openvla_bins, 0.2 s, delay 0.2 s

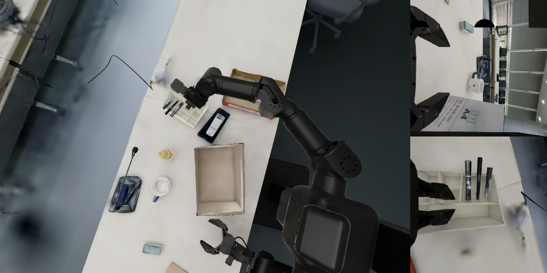R -84 -189 1001, -21 -1 98, 56 -82 11, 24. L -17 495 921, -88 -34 33, 38 -92 9, 108. Camera 1056, 1 -12 -99

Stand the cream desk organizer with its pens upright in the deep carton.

128 129 128 128 128 128 57 128 128 128 128 128 128 255
